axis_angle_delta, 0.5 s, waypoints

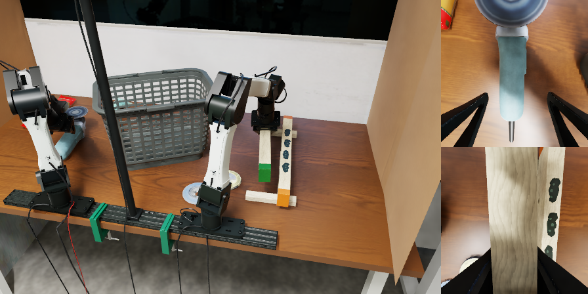R 396 -373 134, 39 -1 -92, 7 -100 4, 38. L 300 402 105, 46 3 -88, 10 -99 2, 85. Camera -777 -413 853, 81 14 -56, 18 -98 1

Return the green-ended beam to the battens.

right position: -0.2 -0.7 -5.8; rotation: 0.41 -0.08 -0.91 5.4; gripper: 0.0
left position: 0.0 0.0 0.0; gripper: 8.6
